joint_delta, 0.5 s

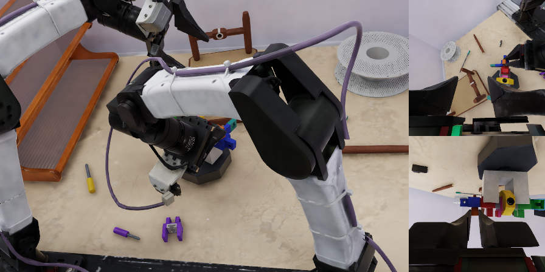R joints 64 108 87 -73 33 -86, 255 -59 146, 45 -30 -84, 49 87 -4, 18. L joints -26 112 112 -53 61 79, 367 -22 266, -15 -91 -39, -84 32 -43, 77. Camera -250 -196 701, 65 21 -73, 14 -98 -16

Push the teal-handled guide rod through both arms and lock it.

R501505498503503502515 L500500500500500500501
